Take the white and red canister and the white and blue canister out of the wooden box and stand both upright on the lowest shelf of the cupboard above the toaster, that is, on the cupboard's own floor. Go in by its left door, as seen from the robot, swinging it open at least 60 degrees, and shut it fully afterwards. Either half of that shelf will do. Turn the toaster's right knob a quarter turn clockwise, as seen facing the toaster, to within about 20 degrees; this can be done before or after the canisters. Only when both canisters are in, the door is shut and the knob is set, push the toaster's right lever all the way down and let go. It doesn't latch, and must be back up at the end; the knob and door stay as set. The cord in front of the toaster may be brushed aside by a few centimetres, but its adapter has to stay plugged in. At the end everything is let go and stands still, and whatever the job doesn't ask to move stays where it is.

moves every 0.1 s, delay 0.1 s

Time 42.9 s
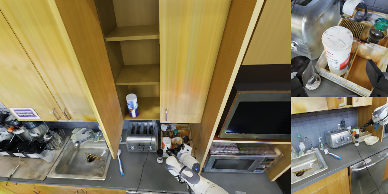C537 R536771424471552581594500534086e568697275

R494505501
R497502500
hold
R501499498
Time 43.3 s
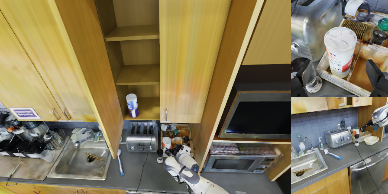C537 R534773425470550581594500535086e569699276

R501499498
R501499498
R500499498
R500499498
R501499498
R501499498
R501499498
R500499498
R500499498
R500499498
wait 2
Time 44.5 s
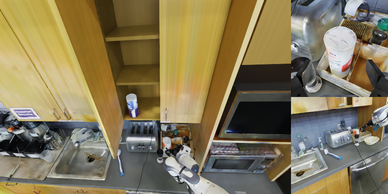C537 R534773425470550581594500535086e570700276

hold
hold
hold
hold
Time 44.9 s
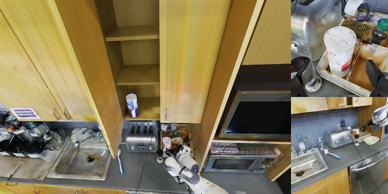C537 R534773424470550581594499535086e569699276

R497503507
R495506513
R491511523
R489516533
R490519539
R490520541
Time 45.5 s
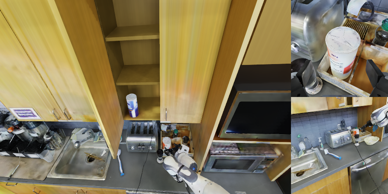C537 R531775428470551581593499536086e568700280

R494515533
R496515530501501502500
R498516527501502503500
R499516526501502503500
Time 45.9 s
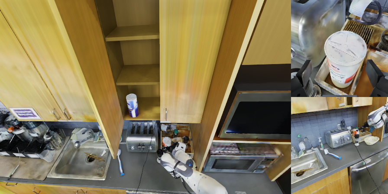C537 R528779435470552580593498536086e566702288

R499514522501501503500
R498513521
R498512520
R498513520
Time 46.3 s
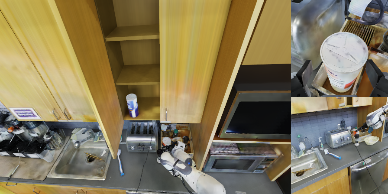C537 R528781438470551580593499536086e565705292

R497513520
R497513519
R497513519
R498512517
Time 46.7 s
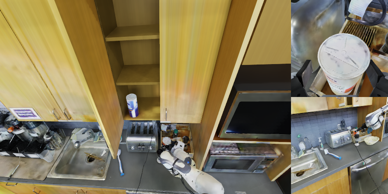C537 R527782440469551580593500536086e565706294

R499511515
R499509513
R500508511
R500508510
